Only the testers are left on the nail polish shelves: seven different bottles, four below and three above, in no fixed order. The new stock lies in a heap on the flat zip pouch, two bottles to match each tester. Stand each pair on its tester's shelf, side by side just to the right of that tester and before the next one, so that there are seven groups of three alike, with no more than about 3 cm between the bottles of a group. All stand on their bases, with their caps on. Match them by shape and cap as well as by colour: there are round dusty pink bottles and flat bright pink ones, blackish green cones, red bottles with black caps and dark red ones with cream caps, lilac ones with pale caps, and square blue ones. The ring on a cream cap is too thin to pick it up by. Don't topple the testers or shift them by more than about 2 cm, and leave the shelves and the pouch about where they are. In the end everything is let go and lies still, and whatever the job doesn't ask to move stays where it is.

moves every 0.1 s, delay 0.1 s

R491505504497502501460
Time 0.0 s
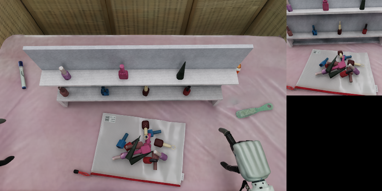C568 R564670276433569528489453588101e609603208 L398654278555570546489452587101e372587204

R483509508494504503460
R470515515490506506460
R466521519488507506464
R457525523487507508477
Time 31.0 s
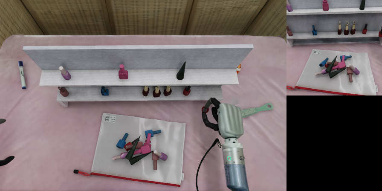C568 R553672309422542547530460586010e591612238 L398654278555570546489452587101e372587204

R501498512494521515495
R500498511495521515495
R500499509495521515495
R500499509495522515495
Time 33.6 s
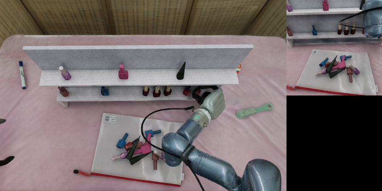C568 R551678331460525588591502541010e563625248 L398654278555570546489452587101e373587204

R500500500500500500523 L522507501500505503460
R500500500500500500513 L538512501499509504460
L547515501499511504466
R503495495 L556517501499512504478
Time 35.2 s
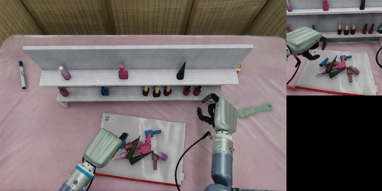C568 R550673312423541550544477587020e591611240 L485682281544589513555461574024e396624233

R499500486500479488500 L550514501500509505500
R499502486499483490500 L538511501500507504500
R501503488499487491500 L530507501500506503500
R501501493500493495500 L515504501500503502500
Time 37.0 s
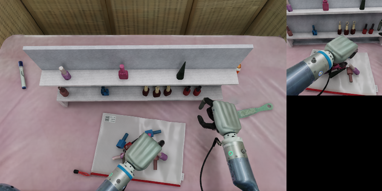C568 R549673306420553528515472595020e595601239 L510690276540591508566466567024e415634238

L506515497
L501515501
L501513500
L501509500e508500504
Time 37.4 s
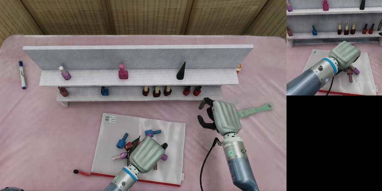C568 R549673306420553528515472595020e595601239 L511696276540591508565465567024e419636237

L500506499e507498505
L500503500
hold
L499501500500500500479
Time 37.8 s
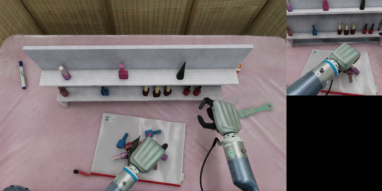C568 R549673306420553528515472595020e595601239 L512697276540591508566465567024e421636238

L499500499500500500479
L499500499500500500495
L500500500500500500495
L499500500500500500495
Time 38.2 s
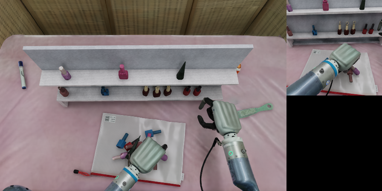C568 R549673306420553528515472595020e595601239 L512697275540591508566465567011e421636238

hold
L499492503
L500484506
L499472511501500500495
L498465514501501501495
L486461522503503504495
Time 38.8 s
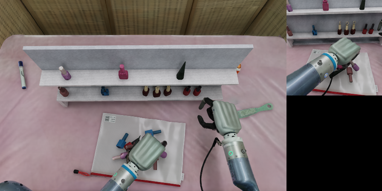C568 R549673306420553528515472595020e595601239 L510690278538592509567466566011e418631241

L476460528505505507494
L466463532507505510494e474446524
L463466531507505511494
L459469531508505513494
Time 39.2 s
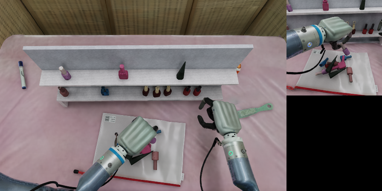C568 R549673306420553528515472595020e595601239 L499675290528595514574469560011e408614250

L458470530508505513494
L458469528508505513494
L458468526508505513494
L458465524509505513494
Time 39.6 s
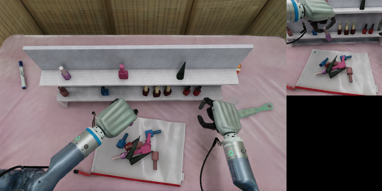C568 R549673306420553528515472595020e595601239 L481664302511597523583478552011e399591250

L458464522509505514494
L457464520509504515494
L457462519509504515494
L460464518509503514494
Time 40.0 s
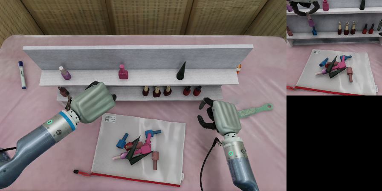C568 R549673306420553528515473595020e595601239 L462647312492593536589490544011e392570242

L461466520509503514494
L471480523506502510494
L478490528505501508494
L490498516502500504494
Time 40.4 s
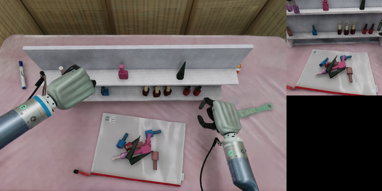C568 R549673306420553528515473595020e595601239 L450639320481588544591499541011e391561236

L498498506
L503499500
L503499500
L502499500
L502499500
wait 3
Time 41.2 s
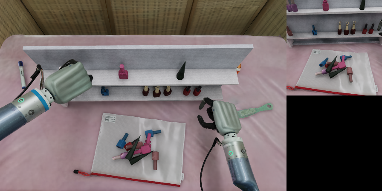C568 R549673306420553528515473595020e595601239 L448638322479587545591501541011e391562237

hold
L499501508500502499494
L497501517500503497494
L493500521502504499494
L493502518503504499494
L495505511
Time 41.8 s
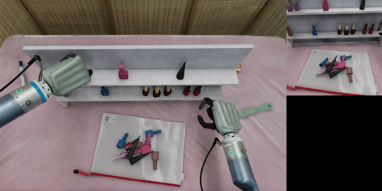C568 R549673306420553528515473595020e595601239 L447639329485588546593496536011e392565239

L497507506
L499504502
L498502501
hold
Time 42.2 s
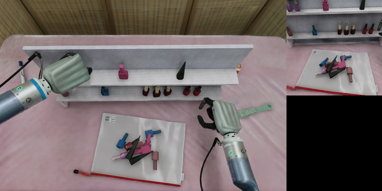C568 R549673306420553528515473595021e595601239 L447640330486587547593496536011e392567241

hold
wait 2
R495504492501493497500 L499500500500500500525
R489508485503486494500 L499500500500500500525
R488513480504481490500 L499500500499500500514
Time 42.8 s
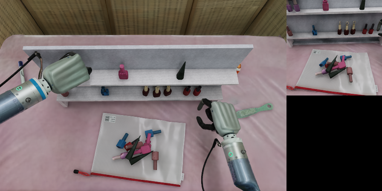C568 R547673304420555523508470595021e595600239 L447640330486587547593496536016e392567241

R487514479505478488500 L500500500500500500505
R487514479506476488500 L502493494
R487513481506476488500 L504489487
R488513481506476488500 L504486480504502501500
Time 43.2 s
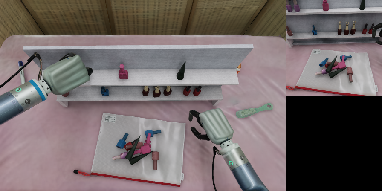C568 R541679295426568501468464588021e595601240 L447638328486587547593496536022e391566239

R487512481506476488500 L503487475508504502500
R488513482507476488500 L498500475514507501520
R487512482507476488500 L492510481520510502520
R487511482507476488500 L488519482520511503512
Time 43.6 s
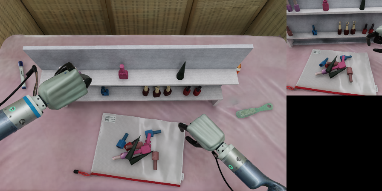C568 R536683288439578486438465571021e592600243 L447636320487576564596495526033e387568234

R486510482506476489500 L488517484522511503505
R486511482506476489500 L489516485522511503505
R486511481507475489500 L489516485522511503505
R485512480507475488500 L489514486523511504500
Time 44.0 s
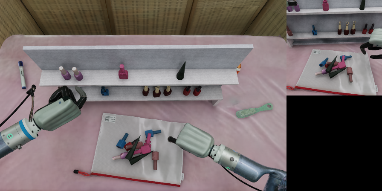C568 R530687281460588476413472542021e587599247 L443642314496551586599494508038e382585232

R485512480506476488500 L489515486522511504500
R485511481505480491500e486495510 L491513488518510504500
R487511482504484493500e489497507 L493511489515508503500
R492506490502491496500 L496506493508504502500
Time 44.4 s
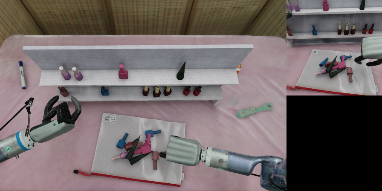C568 R525692273482595474402484511021e581597252 L439646309507523597600499493038e383601232

R495501496500497499500 L499504497
hold
hold
hold
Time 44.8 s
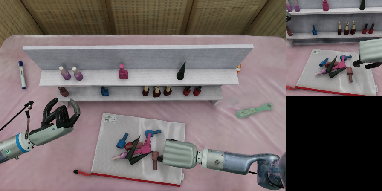C568 R523693271485596474401486505021e579597253 L438648308509519598600501491038e384605232

hold
R488505494500500500505
R478510488500500500505
R471509483
R472508484
R479510488
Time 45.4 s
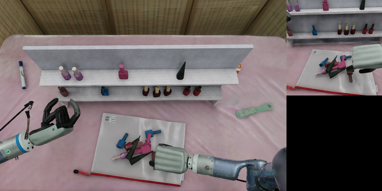C568 R516697267486596475401487505022e577599254 L438648308509519598600501490038e384605232

R485514491
R493515497
R498514500
R500510501
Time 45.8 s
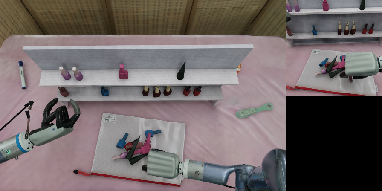C568 R511703264486596474401487506022e575604254 L438648308509519598600501490038e384605232

R499506500
R499503500
hold
R500500500501500500474
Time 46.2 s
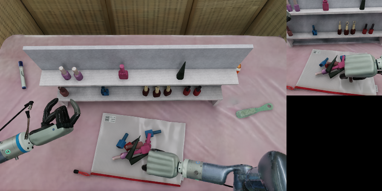C568 R511704264486596474401487506022e574607253 L438648308509519598600501490038e384605232

R500500499500500500474
R500500499500500501493
hold
hold
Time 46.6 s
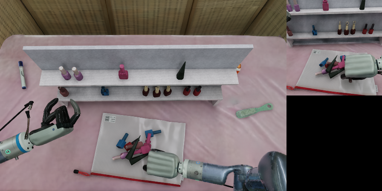C568 R511704264485596475401486505000e575607253 L438648308509519598600501490038e384605232

hold
hold
hold
hold
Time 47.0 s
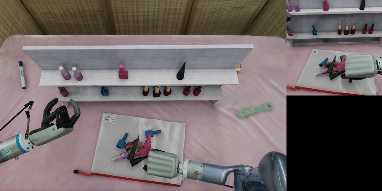C568 R511704264485596475401486505000e575607253 L438648308509519598600501490038e384605232

hold
hold
R500488500
R500477500
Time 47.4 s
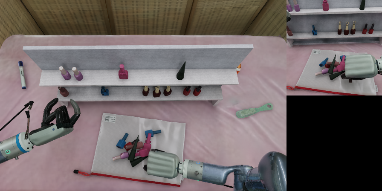C568 R511704264485596475401486505000e575606253 L438648308509519598600501490038e384605232

R514473501500500500529
R529476501500500500529
R533485500500501499520
R527491498500501500506
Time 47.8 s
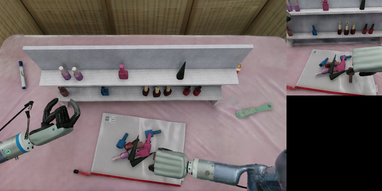C568 R518695264485596475401486505021e579598253 L438648308509519598600501490038e384605232

R514496498
R505498501
hold
hold
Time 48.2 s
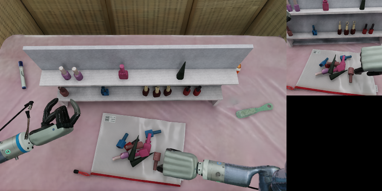C568 R523693263485596475401486505022e581597252 L438648308509519598600501490038e384605232

hold
R488505501502504500500
R477511502503508500500
R471513497502510500500
R472511497502510500500
R479513496501507501500
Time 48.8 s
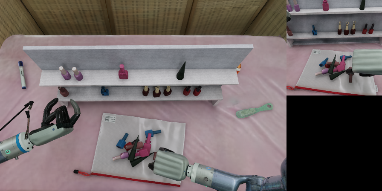C568 R515697265484597483402487515022e581601251 L438648308509519598600501490038e384605232

R487515497500505501500
R496515500
R499513500
R500510501
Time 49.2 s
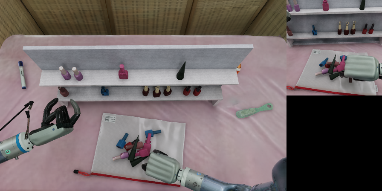C568 R511703264483597485403486521022e581609249 L438648308509519598600501490038e384605232

R500507500
R500503500
hold
R500501499500500500474
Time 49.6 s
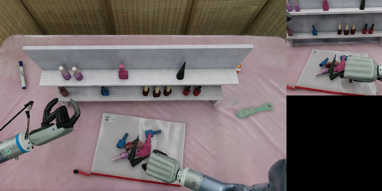C568 R511705264483597485403486521022e580611248 L438648308509519598600501490038e384605232

R500501499500500500474
R500501500500500500493
hold
hold
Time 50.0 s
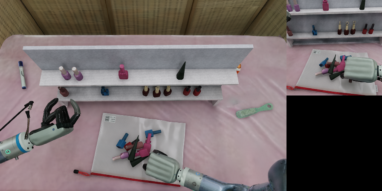C568 R511705264483597485403486521009e580610248 L438648308509519598600501490039e384605232

hold
R500491500
R500483500
R500469501498500500496 L507503494501501501500
R500461502496500500496 L515506488502501503500
R497454506488498500496 L523512479502502504500
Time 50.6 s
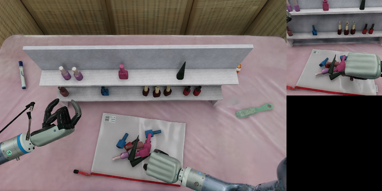C568 R512695264483597482403487521009e580598251 L441648306510517598599504489039e384605232

R495454508479496499496 L526516474503502505500
R489456514479493498496 L532519466503502505500
R483461515479492497496 L536521462503503504500
R478462517480492497496 L539522459504504503500
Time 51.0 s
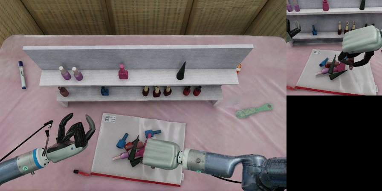C568 R506677266485583446402495519009e569578256 L454655293512510599598512486039e383608229

R474461518481491498496 L539521460505503503500
R475461516481491499496 L541520461505503502500
R477463515482491499496 L541519462505503501500
R484470512487492500496 L543518465506504500500
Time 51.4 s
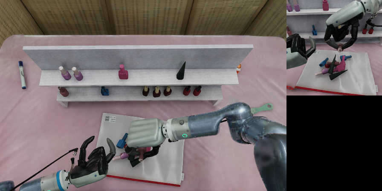C568 R496661271493561421401502510009e554572259 L470662278517501599597518483039e387618225

R488476510491493501496 L545518468507504499500
R495488505495496500496 L542513481508505497500
R498497503 L539508492509505496500
L526497506508504496500
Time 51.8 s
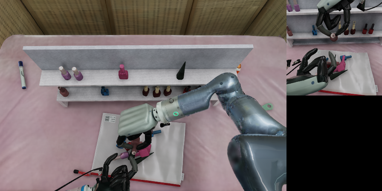C568 R493655274498554416400502504009e549576260 L487668269523489597596517479039e395629224

L516490513505503497500
L506491511503501498500
L502496504e501502498
hold
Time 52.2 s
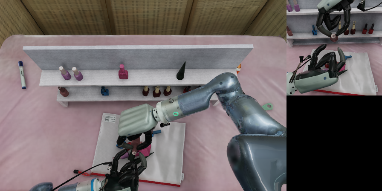C568 R493655274498554416400502504009e549577261 L491665272526484595596515476039e400632227

hold
hold
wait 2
L503495507504499500500
L505490513508499500500
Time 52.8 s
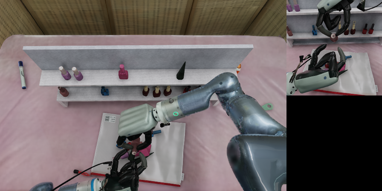C568 R493655274498554416400502504009e549577261 L491665273525482595596515478039e400632227

L506489513508500500500
L505490511507501499500
L504492507505501499500
L503494505504500500500
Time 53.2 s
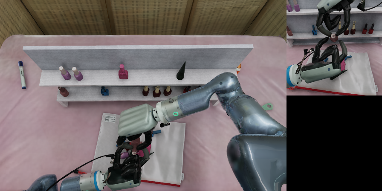C568 R493655274498554416400502504009e549577261 L493661277525473593596517479039e402633229

L502496502
L502499500
L501499499500501500460
L501499499500501500460
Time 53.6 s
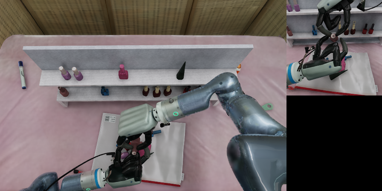C568 R493655274498554416400502504009e549577261 L493660278525471592596518480032e403633230

L501499500500501500481
L501499500500500500481
L501499499500500500481
hold
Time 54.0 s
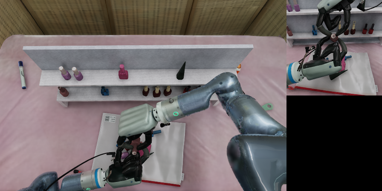C568 R494655274498554416400502504009e549577261 L493660278525471592596518479025e403633230

hold
hold
R500499500500500500526
R500499500500500500526
R499500500500500500515
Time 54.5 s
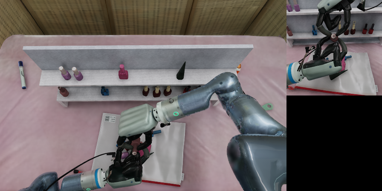C568 R493655274498554416400502503020e549576261 L494660278525471592596518479025e403633230

R500500500500500500505
R500492507 L494505500497497500490
R500484514 L488509499494495500490
R510477521504503500500 L474509510488491500490
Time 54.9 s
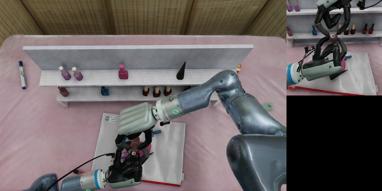C568 R493653275498553415400502504022e549575260 L492661278523473594597517481025e402632229

R520475522506505500500 L464506522484487499490
R539487509510512500500 L456506530482484497490
R554502493513516500500 L454509532482484496490
R562514480511520498500 L453513532482484496490
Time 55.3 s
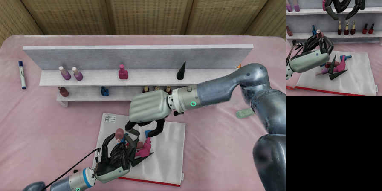C568 R507647281487567427401499517022e559565255 L476664288502499600599510498025e394629223

R559518478511520499500 L454516531482483495490
R557521478510520500500 L455518529483482495490
R557522479510520500500 L456520529483482495490
R553520482510519500500 L456521529483482494490
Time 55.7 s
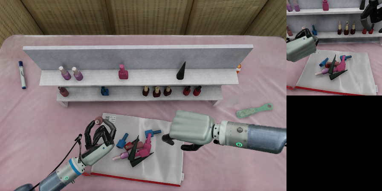C568 R531655274471580448409494541022e578558245 L458672301479525595598505521025e390626219

R548517484510517500500 L457521530484482493490
R537511488508513501500 L459520532486482493490
R529507491505510501500 L462519533488483493490
R515503497503505501500 L473515533492489495490
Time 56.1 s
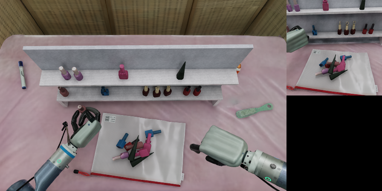C568 R547660269463586465418488557022e590562238 L441680314460546579590501544025e390626220

R505502498 L482511532496494496490
L488506528499497499490
L491501524
L495501520
